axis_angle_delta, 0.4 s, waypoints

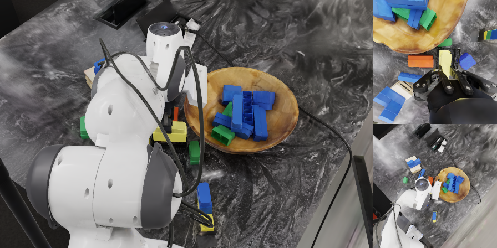R 421 128 129, 0 0 -100, -92 -38 -1, 27. Camera -258 -250 1070, 58 27 -77, 43 -90 0

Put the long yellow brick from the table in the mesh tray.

position: -0.4 0.3 -1.4; rotation: 0.43 0.82 0.37 2.1; gripper: 0.0
